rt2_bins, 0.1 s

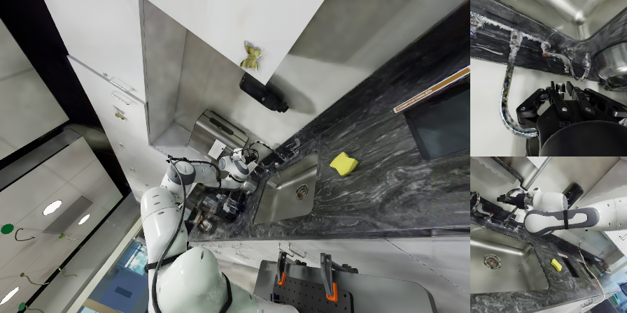R 777 355 195, 73 32 -61, -40 92 -1, 36. Camera 42 -514 477, 60 79 -13, 36 -41 -84

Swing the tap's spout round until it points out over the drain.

0 128 127 128 128 128 128 255
